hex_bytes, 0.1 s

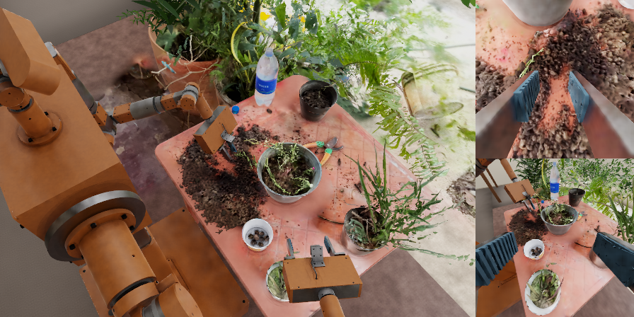R 182 892 297, -7 50 86, 100 0 8, 88. L -24 1103 711, 42 87 -28, -53 -2 -85, 33. Camera 1189, 0 85 53, 100 0 0

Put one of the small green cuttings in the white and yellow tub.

8008008008008008000008007C78417C67DB885A00
